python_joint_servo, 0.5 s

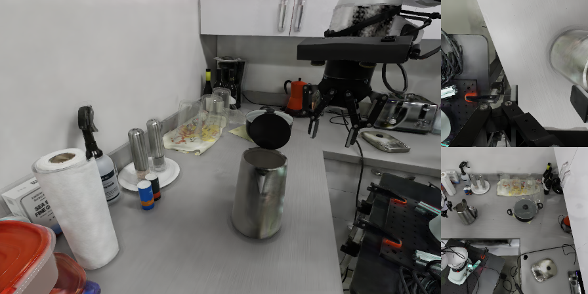R joints 23 -28 10 -149 10 121 117, 312 227 322, -4 6 -100, 100 1 -4, 61. Camera 238 655 501, 56 -68 -47, -77 -64 2
arm.servo_j([0.405, -0.489, 0.182, -2.604, 0.173, 2.108, 2.037])
arm.gripper.move(0.061)

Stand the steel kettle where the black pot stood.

arm.servo_j([0.403, -0.478, 0.188, -2.608, 0.177, 2.126, 2.073])
arm.gripper.move(0.060)
